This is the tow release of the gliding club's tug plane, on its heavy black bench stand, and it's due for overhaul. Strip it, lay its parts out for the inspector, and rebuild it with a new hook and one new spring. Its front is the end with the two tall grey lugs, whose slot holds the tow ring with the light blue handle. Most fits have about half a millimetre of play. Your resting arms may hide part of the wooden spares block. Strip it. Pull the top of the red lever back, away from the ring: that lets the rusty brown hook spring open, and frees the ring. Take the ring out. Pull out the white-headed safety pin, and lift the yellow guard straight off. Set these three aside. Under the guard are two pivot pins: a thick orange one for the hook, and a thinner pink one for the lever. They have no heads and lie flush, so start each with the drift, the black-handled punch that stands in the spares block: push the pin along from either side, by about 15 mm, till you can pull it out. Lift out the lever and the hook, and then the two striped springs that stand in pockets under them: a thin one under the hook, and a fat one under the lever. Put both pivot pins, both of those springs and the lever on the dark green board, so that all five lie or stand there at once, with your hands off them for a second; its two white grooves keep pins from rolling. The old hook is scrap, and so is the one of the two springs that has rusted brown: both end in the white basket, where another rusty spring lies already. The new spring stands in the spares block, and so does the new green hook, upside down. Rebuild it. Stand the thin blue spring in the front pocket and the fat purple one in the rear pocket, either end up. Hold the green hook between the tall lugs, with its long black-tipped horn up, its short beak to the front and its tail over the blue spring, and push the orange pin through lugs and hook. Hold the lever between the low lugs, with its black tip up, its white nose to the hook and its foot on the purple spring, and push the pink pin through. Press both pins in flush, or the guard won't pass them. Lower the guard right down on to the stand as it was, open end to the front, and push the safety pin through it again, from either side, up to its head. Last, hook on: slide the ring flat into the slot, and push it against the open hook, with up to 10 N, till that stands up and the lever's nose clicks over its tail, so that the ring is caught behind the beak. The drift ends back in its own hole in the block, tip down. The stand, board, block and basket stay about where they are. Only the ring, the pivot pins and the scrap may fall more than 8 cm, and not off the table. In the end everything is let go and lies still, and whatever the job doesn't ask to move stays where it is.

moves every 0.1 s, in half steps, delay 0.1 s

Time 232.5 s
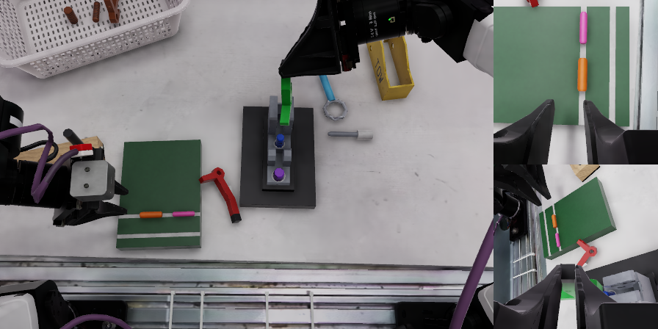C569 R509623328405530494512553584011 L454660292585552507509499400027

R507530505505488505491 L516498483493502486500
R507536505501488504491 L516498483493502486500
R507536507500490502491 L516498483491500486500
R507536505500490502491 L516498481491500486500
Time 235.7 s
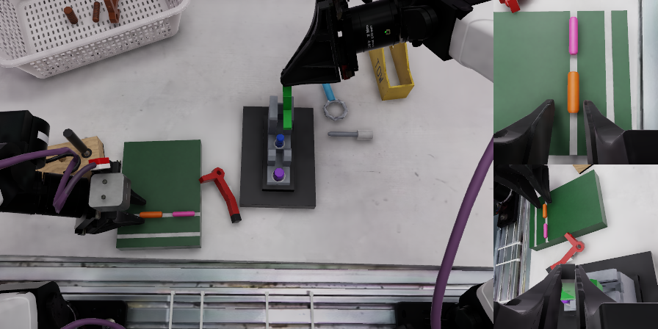C569 R510630329404527488502548588011 L459669291588547504507497400027

R495518495495502497491 L504504499
R493518495495502497491
R491520494495502497491
R489520494495502497491
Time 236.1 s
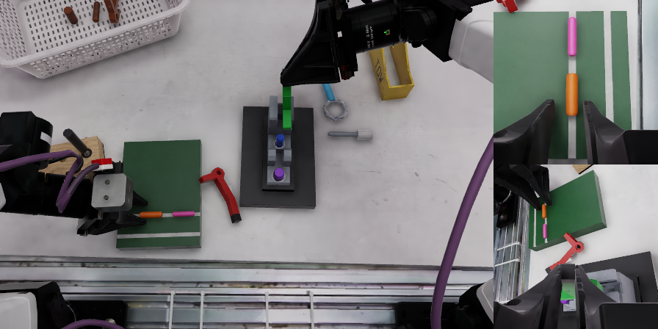C569 R510630329404527488502548588011 L460669291588547504507496400027

R489522492495502497491
R489522494495502497491
R491520494495502497491
R491518496495502495491
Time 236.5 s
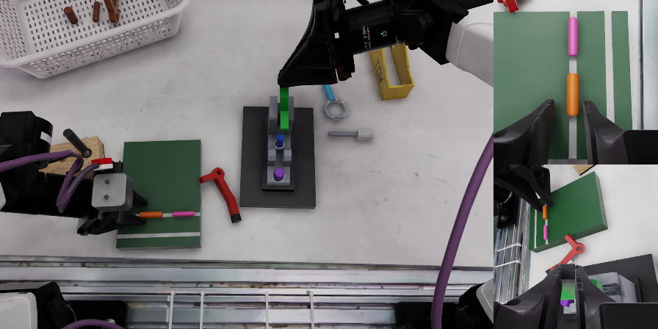C569 R509630329404526488502548588011 L460669291588547504507496400027

R491520496495502495491
R491522496495502495491
R491522496495502495491
R496522499496504501491
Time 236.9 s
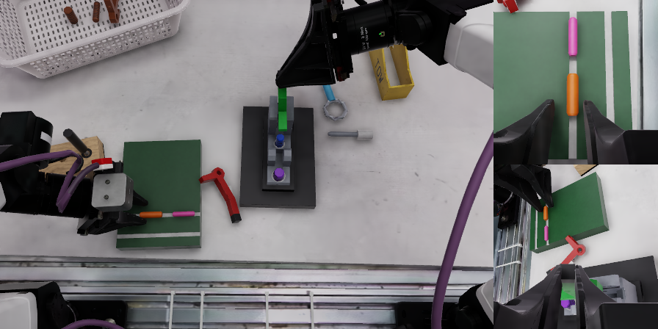C569 R508630328404526487501548588011 L460669291588547504507496400027

R504524501495504505491
R508526500496504509491
R511526498496504511491
R507522495496502509491
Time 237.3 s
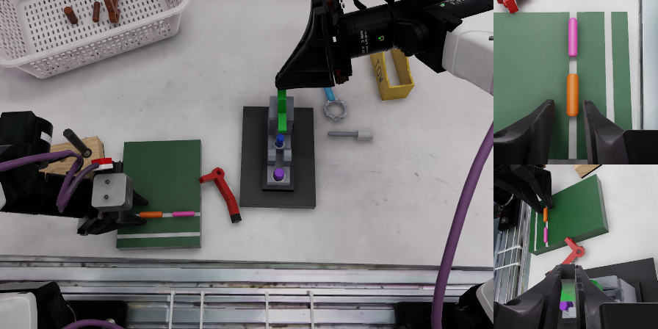C569 R508632328403523487500549587011 L460669291588547504507496400027

R505518497497502504491
R503518496
R502518498
R501518496
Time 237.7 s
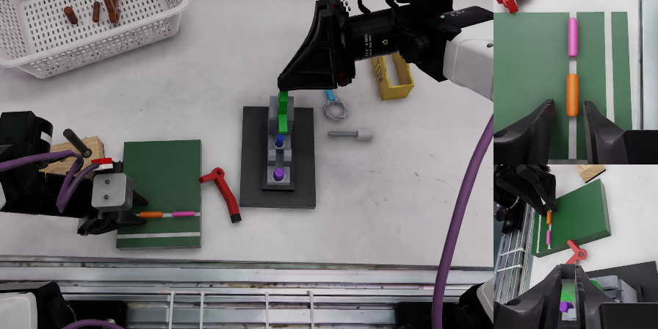C569 R509632328403518486497549587011 L460669291588547504507496400027

R501518496
R501518496
R502518498496504497491
R502518498496504497491
R502518500497504495491
R502518500495504495491
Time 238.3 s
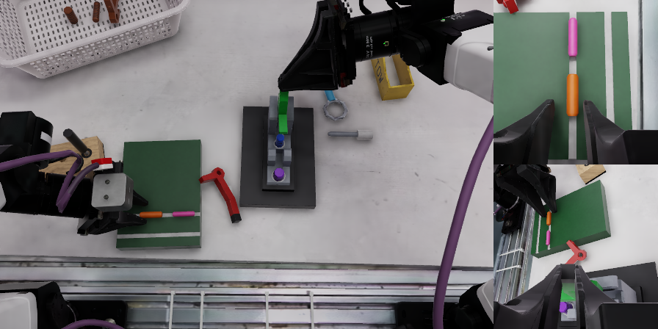C569 R509632328402517487497548588011 L460669291588547504507496400027

R502516500495504495491
R502514500495504495491
R500506502
R499494504
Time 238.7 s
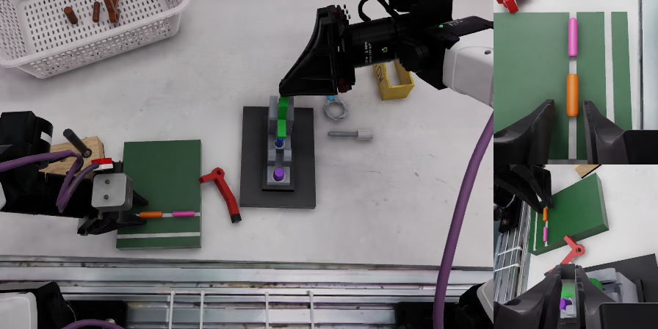C569 R510635328403520488500550587011 L460669291588547504507496400027

R499492504
R500492502
R498492502
R498492502
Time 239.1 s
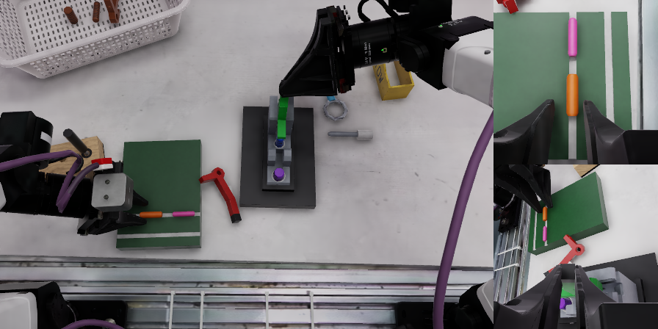C569 R510636328403520488500550586010 L460669291588547504507496400027

R497490504
R499490504
R500490502
R500492502
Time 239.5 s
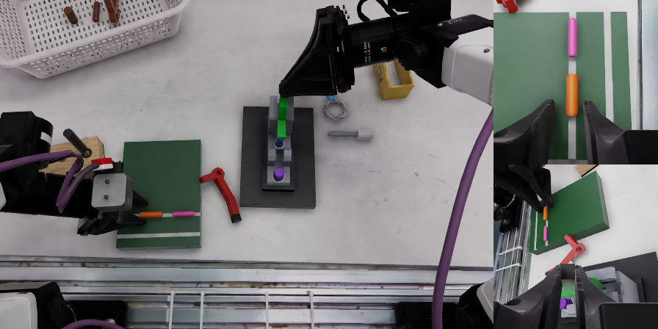C569 R510636328403520488500551586010 L460669291588547504507496400027

R498492502
R496500499504496499491 L500500500502498500474
R493508496503494496491 L500500500502498500474
R495518497503494496491 L500500500502500500484
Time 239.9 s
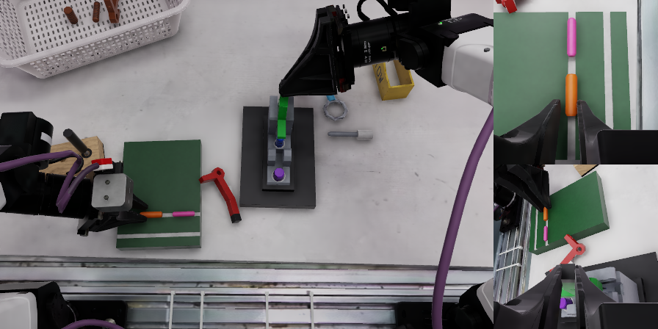C569 R510635328403521488500551586010 L460669290589546504507495400013

R495528493 L497498504504500503492
R496532491 L497500504502500502492
R495530493 L497500504502500502492
R498528491 L507476514
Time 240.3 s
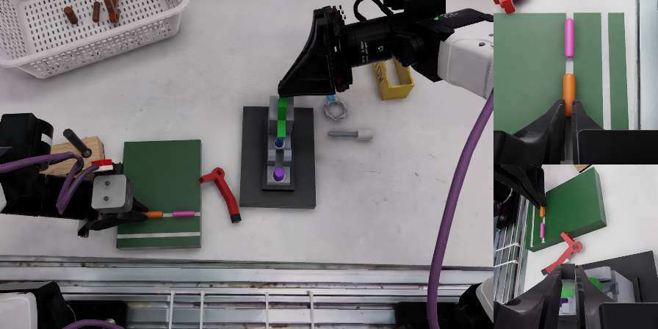C569 R509637329403522487500550586010 L460669290589546504507495400009

R498530491 L518454524
R498530491 L534442544
R498528491 L543438562504500501492
R498526491 L544450564
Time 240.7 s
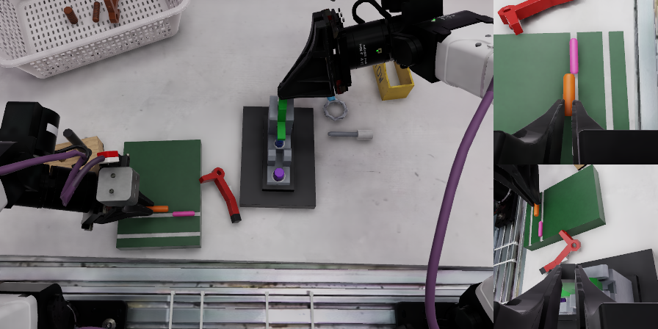C569 R509639329403522487500551586010 L464664292589546501504496400009

R498524491 L546460574
R498522491 L551468584500496502492
R498522491 L555472593
R498522491 L539478579505494505492
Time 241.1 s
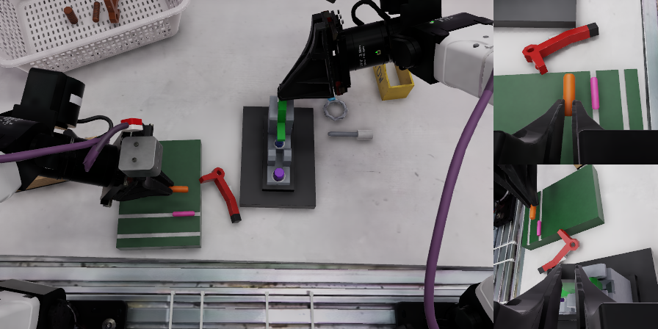C569 R509640329403522487500551586010 L472658299589545498501493400009

R498522491 L541484582507494504492
R498520491 L544486584507494504492
R497512495 L558488597509496504492
R498506498 L544490584509496504492
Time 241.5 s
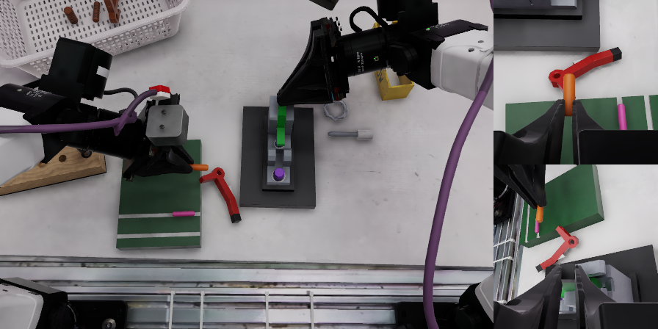C569 R509642328403522486499551586010 L480656307589545496500491400009

R498504498 L547492583512496502492
R498504498 L547494583512496502492
R498504498 L553496584512496502492
R498502498 L540498573512496502492
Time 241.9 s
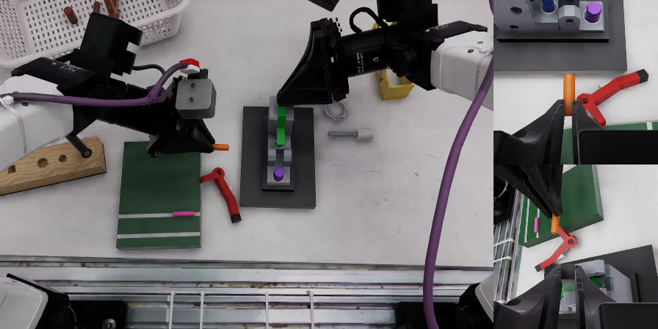C569 R509642328403522486499551586010 L488656315589545495499491400009

L535496562512494502492
L531494557512494500492
L536494554512496500492
L533496551512496500492
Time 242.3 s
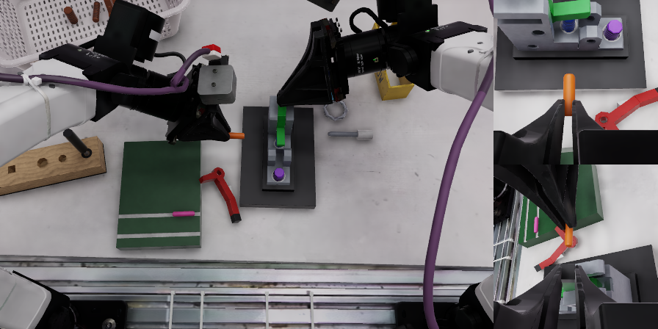C569 R509642328403522486499550586011 L493657319589546494498491400009

L523496547512494500492
L520494543512494500492
L521492539512494500492
L523492537512494502492
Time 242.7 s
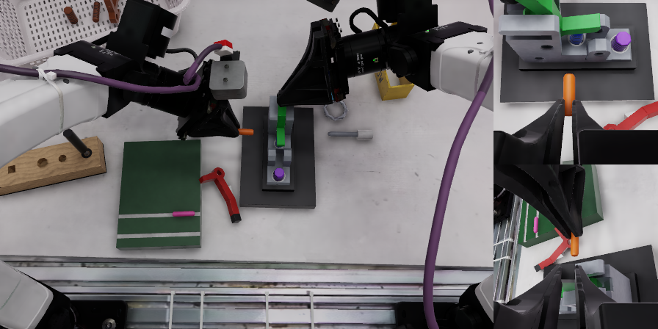C569 R509642328403522486499550587011 L496657321589545494498490400009

L525492538512494502492
L525492538512494500492
L519494538512494500492
L513494537512494500492
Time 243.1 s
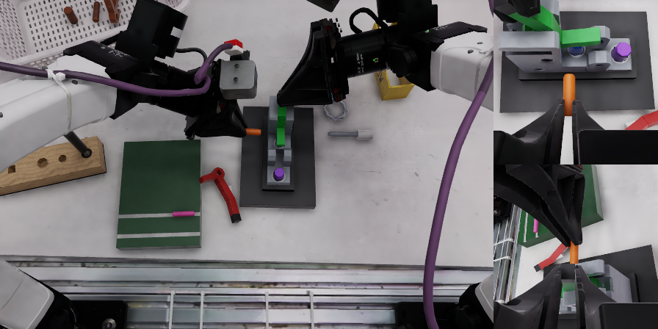C569 R509642328403522486499550587011 L499657321589546494498490401009

L509494538512494500492
L507492538512494500492
L507494538512496500492
L507494538512496500492
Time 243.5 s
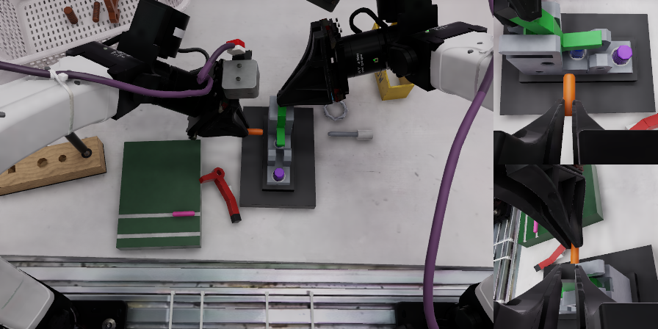C569 R509642328403522486499550587011 L500657321589546494499490400009

L506494532512496500492
L502496521508496502492
L500498510
L499498504
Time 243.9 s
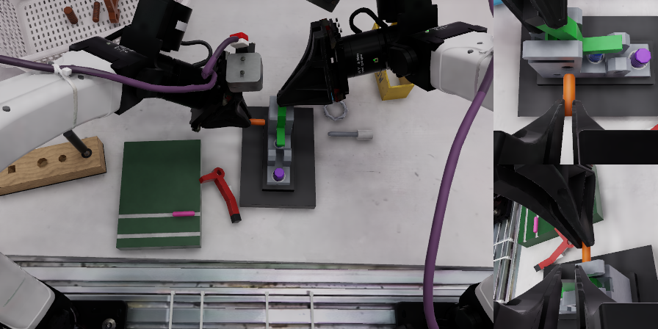C569 R509643328403522486499550587011 L500657325589546498500495400009

hold
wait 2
L500498498500500502492
L501498496501500506492
L503498496501500506492
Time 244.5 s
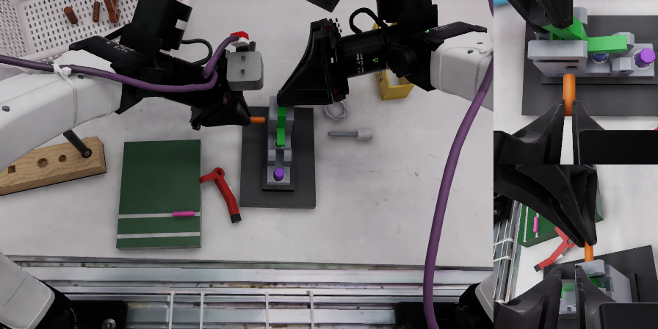C569 R509643328403522486499550587011 L500657326588547499501496400009

L502502492
L500504490
L498504491
L498504489
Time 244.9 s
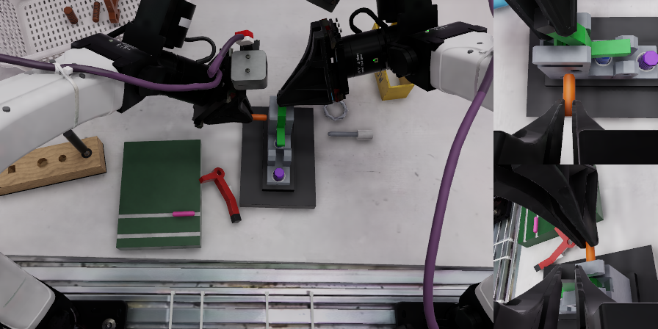C569 R509643328403522486499550587011 L501656327588548500501497400009

L500504490
L500504490
L500502492
L499502494
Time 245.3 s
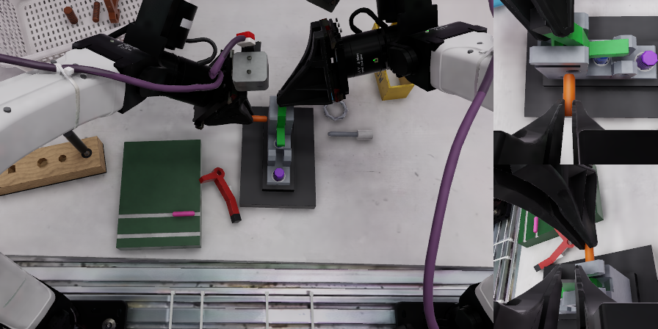C569 R509643328403522486499550587011 L501656326587549500501497400009

hold
L500500498
L502498498
hold
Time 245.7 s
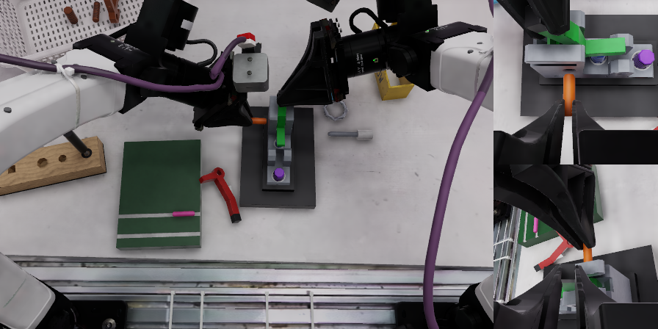C569 R509643328403522486499550587011 L501657325587549499501496400009

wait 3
L502498502
L501498504
L503498505
L503498505
L503498505
L504500503
L505500503
L505500503
L505500503
L504502503
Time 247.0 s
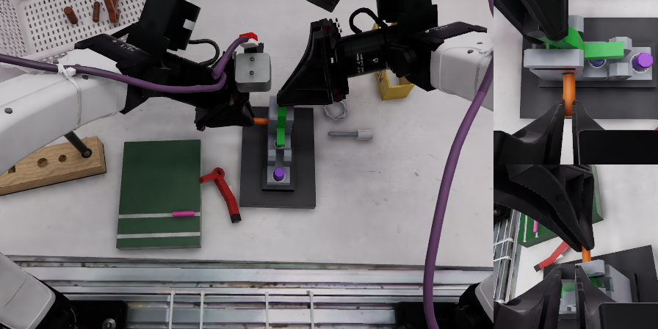C569 R509643328403522486499550587010 L502656325587549499501496400009

L502504502
L502504502
L504504503
L504504503
L504504503
L504504501
L504502501
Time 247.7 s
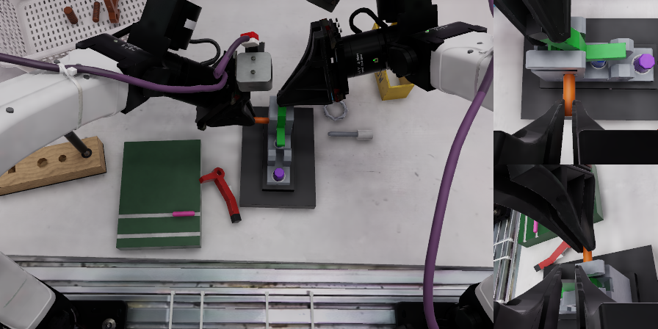C569 R509643328403522486499550587010 L502657325587549499501496400009

hold
L502498500
hold
L504498501
L506498501
L508500502
L510500502
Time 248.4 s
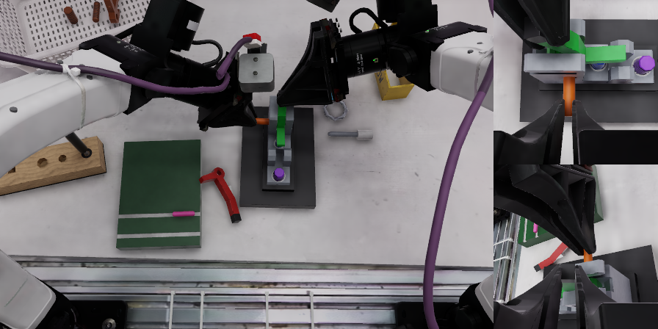C569 R509643328403522486499550587010 L503657325587549499501496400009

L508500502
hold
hold
hold
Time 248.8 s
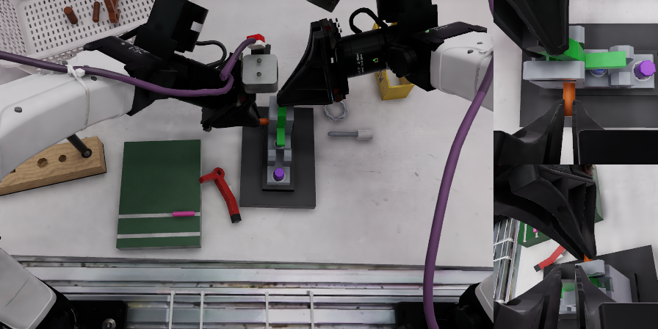C569 R509643328403522486499550587010 L504657325587549499501496400009

hold
L502500502
L504500501
L506500501
L508500502
L508500502
L508500502
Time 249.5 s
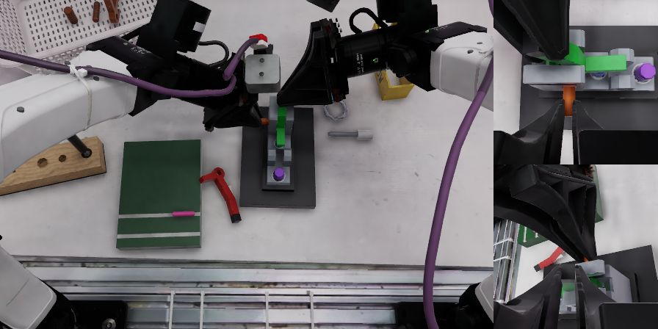C569 R509643328403522486499550587010 L505657325587549499501496400009

L508500500
L508500500
L510498500
L512498500
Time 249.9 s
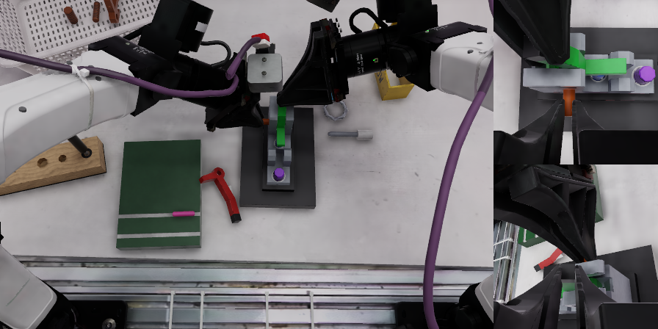C569 R509643328403522486499550587010 L505657325587549499502495400009

L514498501
L516498501
L516498501
L516498501504504499492
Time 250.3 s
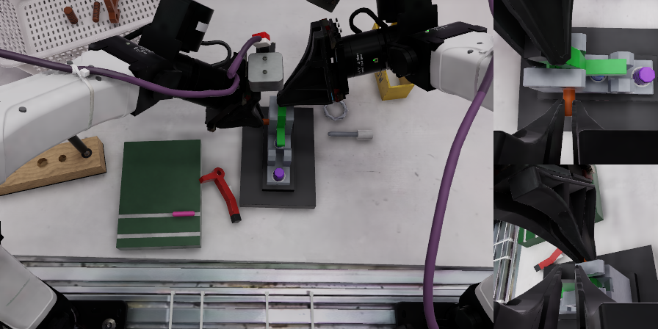C569 R509643328403522486499550587010 L505657325587550499503494400009

L516498501504506499492
L516498501504506499492
L516498501505506497492
L516498501507504497492
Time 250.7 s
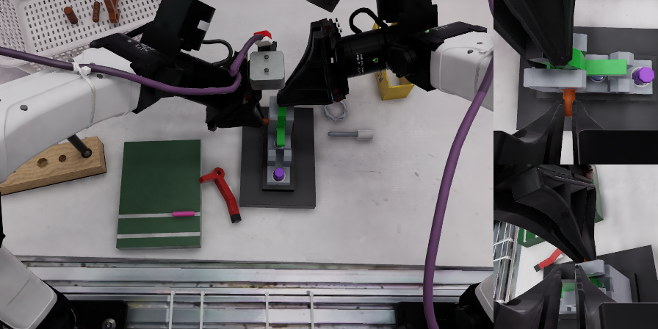C569 R509643328403522486499550587010 L505657325586551499503493400009

L514498501507504497492
L514498501507504497492
L514498501507506497492
L514498501507506497492
L514498501507504497492
L514496501507504497492
L514498501507504497492
L514498501507504497492
L514498501507504497492
R501498504 L505498503507504497492
R502494509500502500491 L497500504507504497492
R501492504 L502498502507504497492
R500492502 L506498501507504497492
R498492500 L506498501505504497492
R498494498 L504498501505504497492
R499494496 L504498501507504497492
R499496496 L504498501507504497492
R499498496 L504498501507504497492
R499500496 L504498501505504497492
R498502498 L504498501505504497492
R500504498 L504498501505504497492
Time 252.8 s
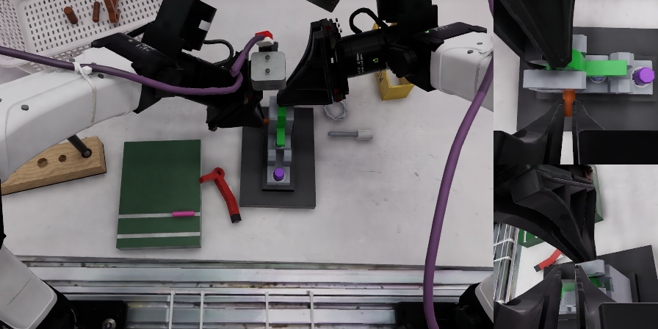C569 R509643328403522486499550587010 L506657325586551499503493400009

R502504500 L504498501505504497492
R503506505 L504498501505504497492
R503504507 L504498501505504497492
R502504509 L504498501505504497492
R502502509 L504498501505504497492
R502500511 L504498501505504497492
R502498511 L504498501505504497492
R502496511 L504498501505504497492
R502494509 L504498501505504497492
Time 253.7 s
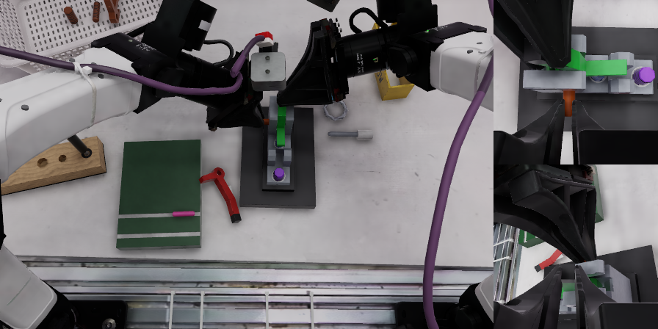C569 R509643328403522486499550586010 L506657325586551499502494400009

R502492509 L504498501503502496492
R501496504 L504498501503502496492
R500498500 L504498501503502496492
R500498502 L506498501
R500498502 L510498500
L512498500
L512498500
L512498500
L512498500
L512496500
L512496500
L512496500
L512496500
L512498500
L512498500
L512498500
L512496500
L512496500
L512498500
L512498500
L510496502503502496509
L507496504
L510496502
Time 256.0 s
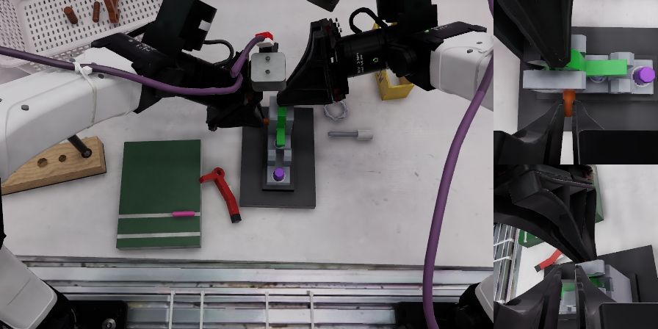C569 R509643328403522486499550586011 L506657325586551499502494400009

L512496500
R500496502 L512496500
R500496502 L514496501
R500496502 L514496501
R499494504 L514496501
R499496504 L514494501
R499494504 L514494501
R499494504 L514494501
R499494504 L514494501
R499494504 L514494501
R499494504 L514494501
R499496504 L514494501
R499494504 L514494501
R499494504 L512494500
R499496504 L512494500
R499494504 L512494500
R499494504 L512494500
R499494504 L512494500
R499494504 L512494500
R499494504 L512494500
R499496504 L512494500
R499494504 L512494500
R499496504 L512494500503502496505
R499496504 L514494501
R499496504 L514494501
